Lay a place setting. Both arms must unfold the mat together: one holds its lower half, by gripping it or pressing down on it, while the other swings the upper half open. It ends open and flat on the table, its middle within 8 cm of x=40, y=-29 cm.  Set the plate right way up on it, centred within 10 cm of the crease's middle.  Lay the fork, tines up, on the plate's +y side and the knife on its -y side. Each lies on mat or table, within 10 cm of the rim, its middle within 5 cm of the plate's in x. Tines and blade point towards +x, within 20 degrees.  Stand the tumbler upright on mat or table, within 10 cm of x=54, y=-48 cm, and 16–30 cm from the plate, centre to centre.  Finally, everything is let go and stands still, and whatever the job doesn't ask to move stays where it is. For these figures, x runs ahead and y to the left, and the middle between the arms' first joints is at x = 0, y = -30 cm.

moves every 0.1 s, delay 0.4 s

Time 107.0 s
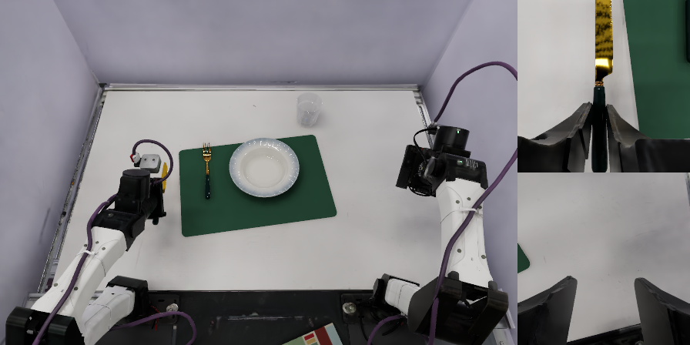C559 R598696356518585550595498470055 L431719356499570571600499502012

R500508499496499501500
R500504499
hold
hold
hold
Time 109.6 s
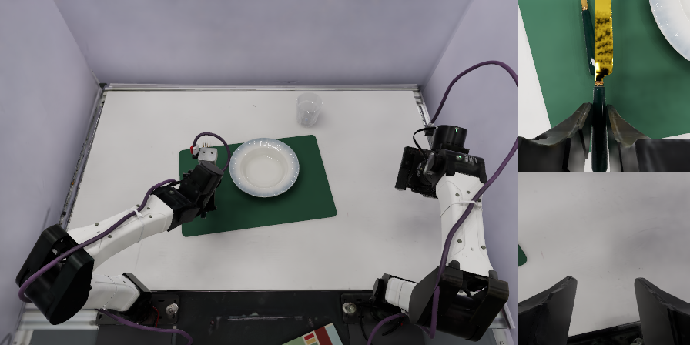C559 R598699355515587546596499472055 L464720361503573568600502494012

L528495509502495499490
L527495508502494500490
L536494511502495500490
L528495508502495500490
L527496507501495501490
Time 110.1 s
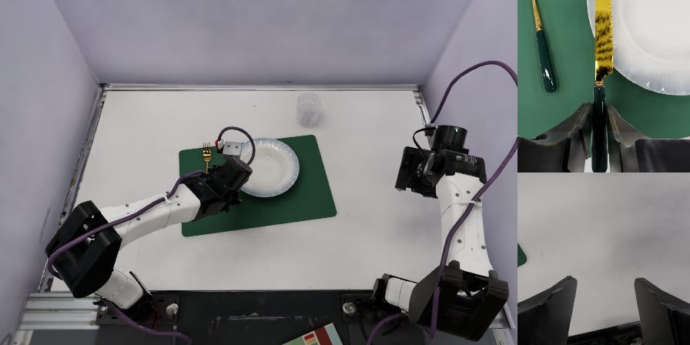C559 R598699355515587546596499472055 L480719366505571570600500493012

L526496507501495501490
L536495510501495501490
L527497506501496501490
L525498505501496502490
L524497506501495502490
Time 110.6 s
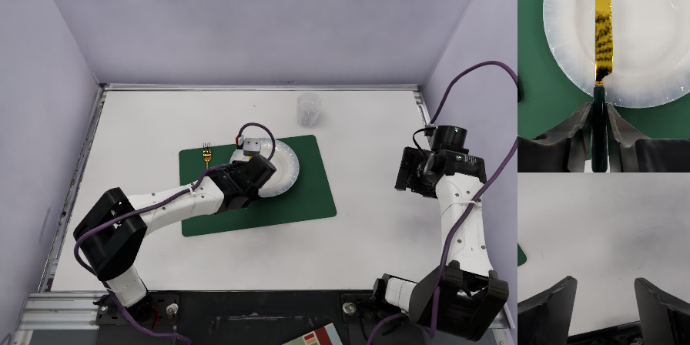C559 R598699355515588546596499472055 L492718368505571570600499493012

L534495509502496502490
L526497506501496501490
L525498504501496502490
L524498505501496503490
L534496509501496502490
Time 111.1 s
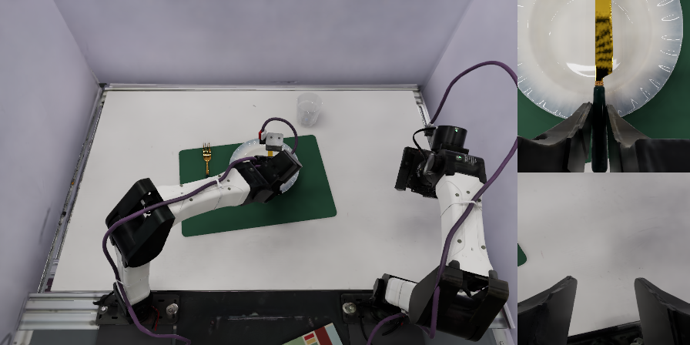C559 R598699355515588546596499472055 L507718372506571570600498493012

L525498505501496502490
L523500503500496503490
L522499503500496504490
L532496508501496503490
L522499504501496503490
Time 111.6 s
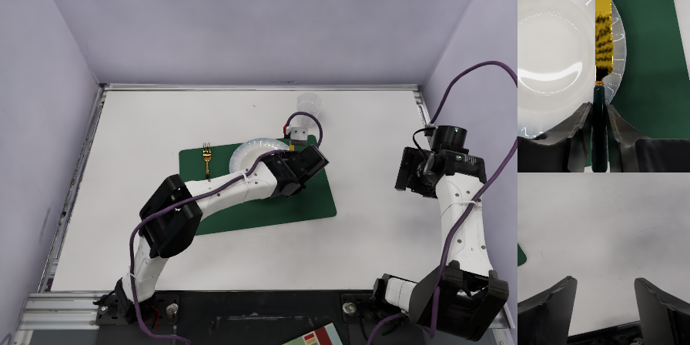C559 R598699355515588546596499472055 L523717376508571570600497492012

L517511500500496505490
L510519499500496506490
L514520503501496504490
L507516501501496504490
L499515499501496504490
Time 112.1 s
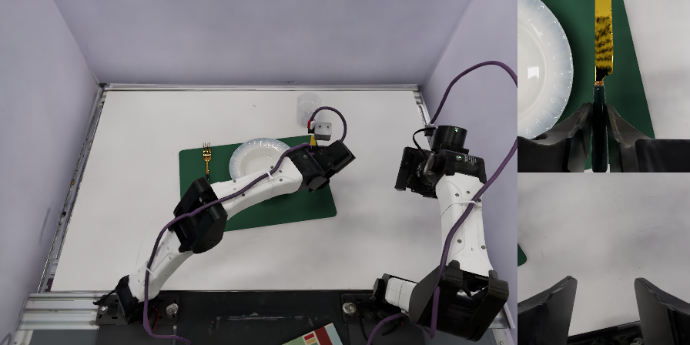C559 R598699355515588546596499472055 L537717379509570570600496491012

L495511499502496503490
L494510500503496501490
L495513500502496501490
L495511500502496501490
L499499502504496499490
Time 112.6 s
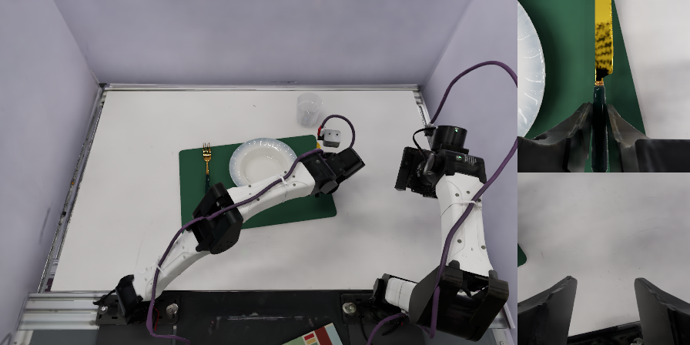C559 R598699355515587546596499472055 L543725380507572569600499491012

L499501502504496499490
L498505501503496499490
L496508500503496500490
L497508500503496500490
L497503501503496500490
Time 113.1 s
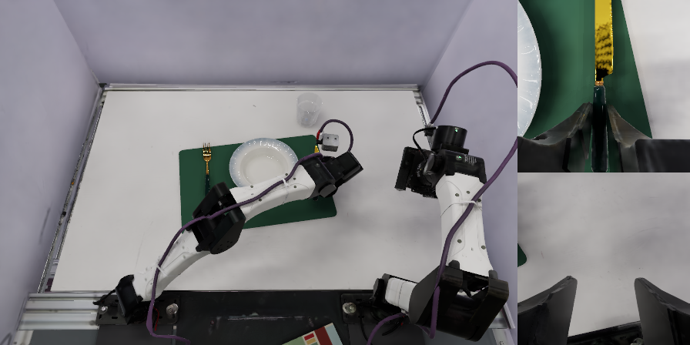C559 R598699355515587546596499472055 L542729379506572569600500491012

L498499501503497499490
L497498501503497500490
L497499500503497500540
L497496500503497500540
L497496500503497500538
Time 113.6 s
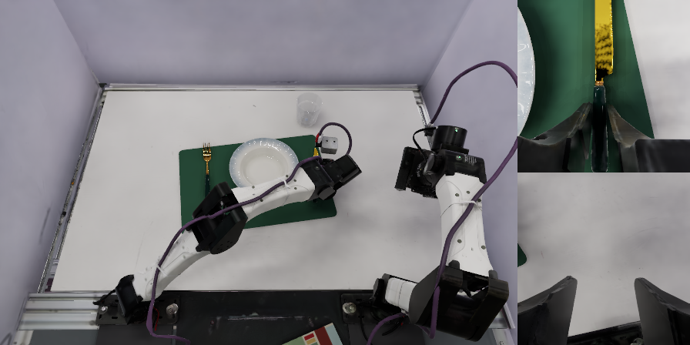C559 R598699355515587546596499472055 L542732379506572569600500492012

L496496499502497501506
L498495499
L499494500
L498495500
L498495500
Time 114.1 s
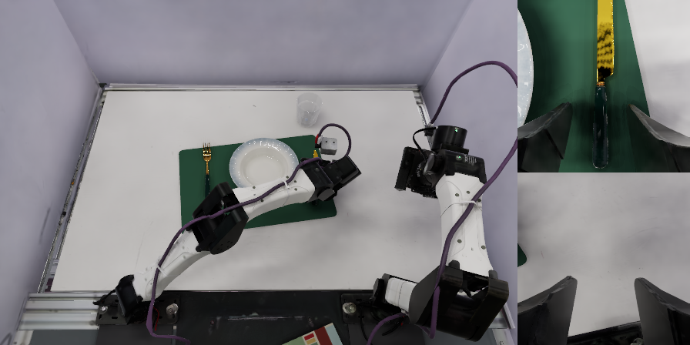C559 R598699355515587546596499472055 L542733380505571570600500493052

L499495500
L499495500
L501495501
L502494501
L502494502
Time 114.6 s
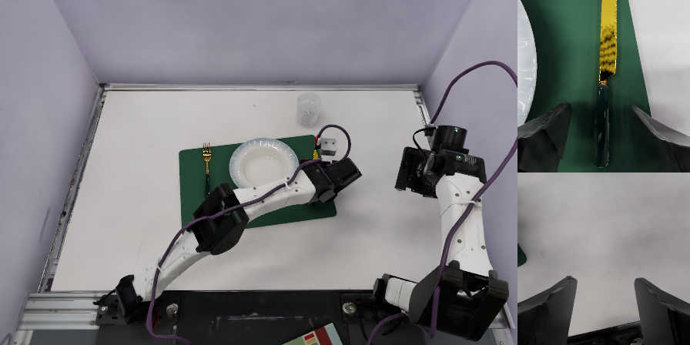C559 R598699355515587546596499472055 L541733379503570571600501495053

L502496501
hold
hold
hold
L501491500
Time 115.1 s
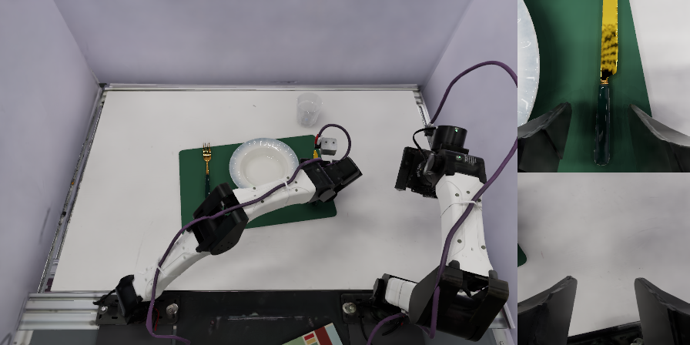C559 R598699355515587546596499472055 L541732379503571571600501495053

L502484500
L502464499
L500451496
L486446488
L471453479497500504500
L456475474494499508500
L454479476494498507500
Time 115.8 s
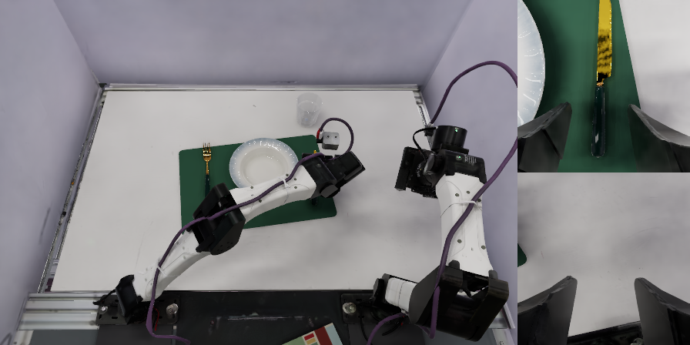C559 R598699355515587546596499472055 L543723380505569572600498495053

L457482480495498504500
L456494485494497504500
L453505487493497505500
L451511490492496504500
L464513496493496503500
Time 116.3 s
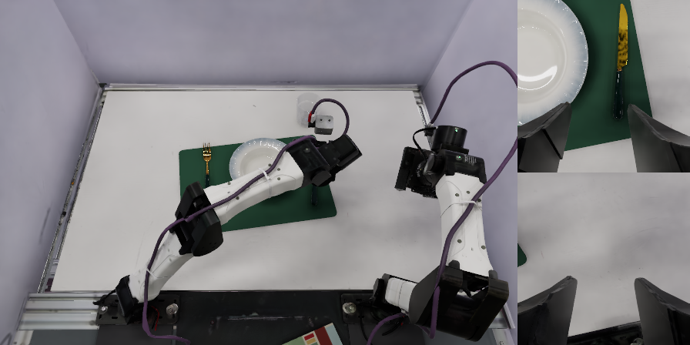C559 R598699355515587546596499472055 L534704375504570572600499495053

L465511497494496501500
L466510495494496500500
L456514491492496502500
L468510495494497500500
L468508496494497499500
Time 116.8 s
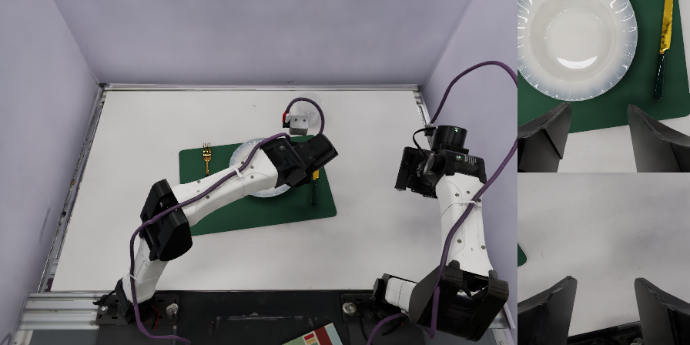C559 R598699355515587546596499472055 L517699370498573568600504499053

L466511494494497499500
L458515492492497501500
L467513495493498501500
L468510496494498500500
L466512493493499501500
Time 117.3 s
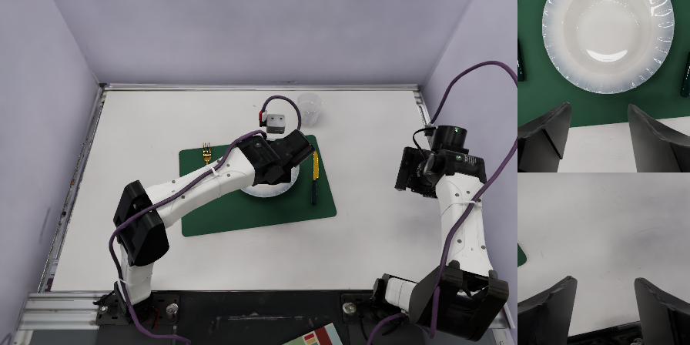C559 R598699355515587546596499472055 L503698367494576565600504504053

L457516490492499502500
L467513493493500501500
L467512493493501501500
L467513492493501501500
L458517490492500502500
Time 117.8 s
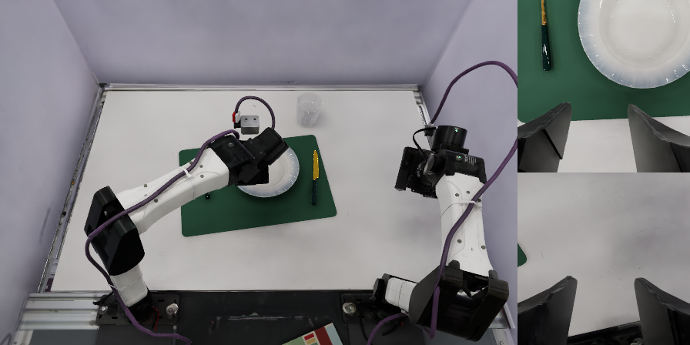C559 R598699355515587546596499472055 L488698365491578561599504510053

L468515493493501502500
L469513493493501501500
L468514492493502501500
L458518490491501501500
L468516492493501501500
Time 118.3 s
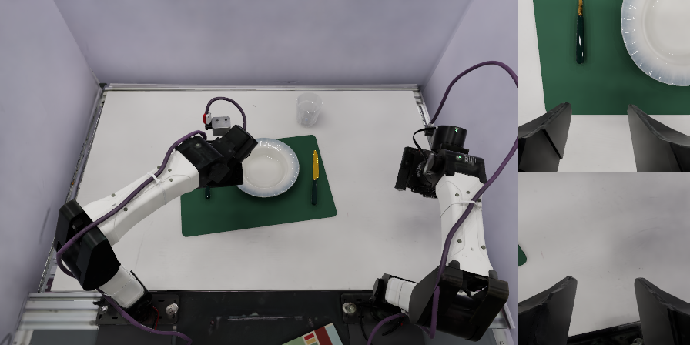C559 R598699355515587546596499472055 L473697363489581558599504514053

L470513493494502500500
L470514492493503500500
L460517490492502500500
L469515493493502500500
L471514492493503500500
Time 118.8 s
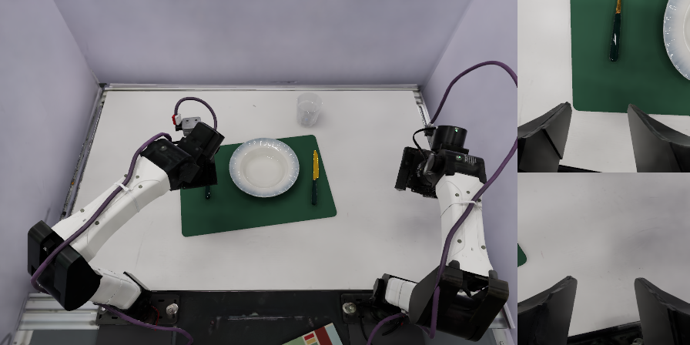C559 R598699355515587546596499472055 L459696361487582556598503519053

L471516492493504500500
L461519491492503500500
L470517493493503500500
L474514494494505499500
L473514494494505498500
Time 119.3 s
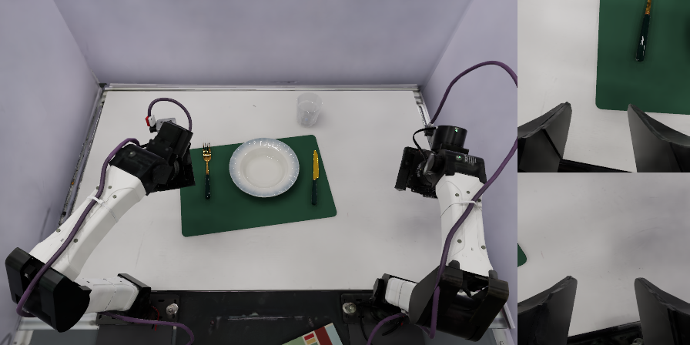C559 R598699355515587546596499472055 L447695358487583555598501521053

L464517492493504498500
L472515494494504498500
L476514495495506498500
L479515496495507497500
L476516496494505497500
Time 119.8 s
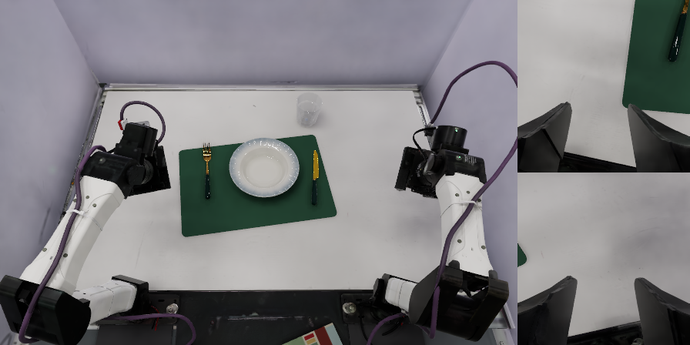C559 R598699355515587546596499472055 L430695355485584552597502526053

L477515497495505497500
L485515499496506497500
L489514500496507497500
L492514500496506497500
L494514501497506496500
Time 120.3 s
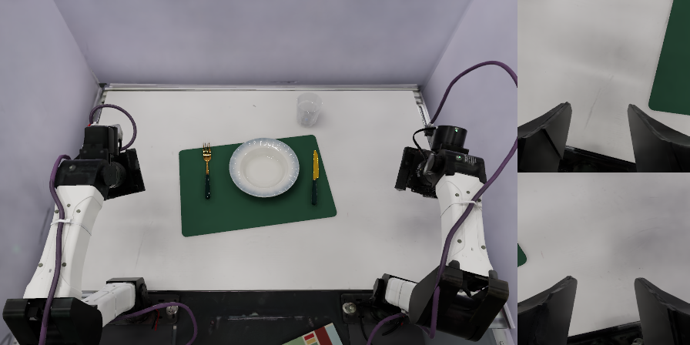C559 R598699355515587546596499472055 L418695352483585550596502529053

L495514502497505496500
L495514502497505496500
L495513502497505497500
L495513502497505497500
L498513503497504497500
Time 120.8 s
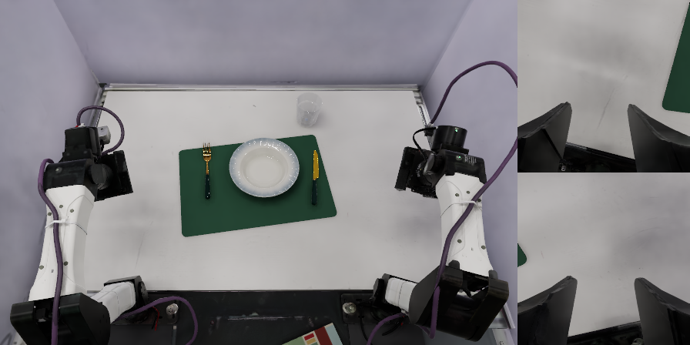C559 R598699355515587546596499472055 L411695351484586549596502529053

L500513504497504496500
L503513505497504496500
L503513505497504496500
L503513505497504496500
L503513505497504497500
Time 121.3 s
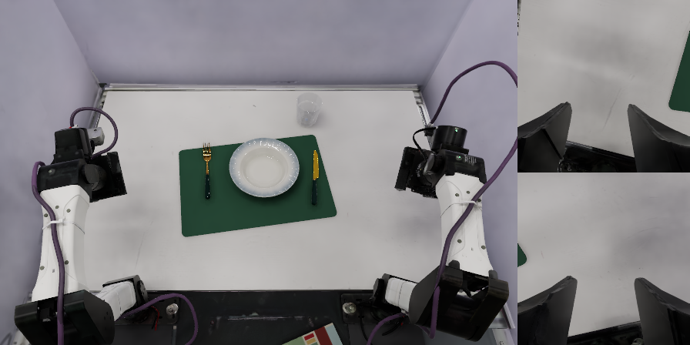C559 R598699355515587546596499472055 L408695350484586549596502529053

L502512504498503497500
L501510503498502498500
L501506502
L500502501
hold
